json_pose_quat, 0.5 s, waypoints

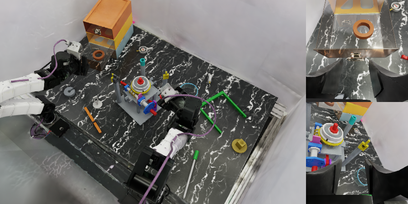R 350 -119 230, 39 92 -9, 81 -29 50, 50. L 288 336 130, 89 25 -37, 27 -96 0, 55. Camera -167 -423 1105, 42 31 -85, 60 -80 1
{"right": {"position": [0.350, -0.119, 0.230], "rotation": [0.212, -0.486, -0.555, -0.641], "gripper": 0.050}, "left": {"position": [0.288, 0.336, 0.130], "rotation": [0.076, -0.820, -0.115, -0.555], "gripper": 0.055}}

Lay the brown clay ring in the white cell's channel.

{"right": {"rotation": [0.212, -0.485, -0.555, -0.641]}, "left": {"position": [0.264, 0.331, 0.126], "rotation": [0.074, -0.890, -0.015, -0.449], "gripper": 0.063}}
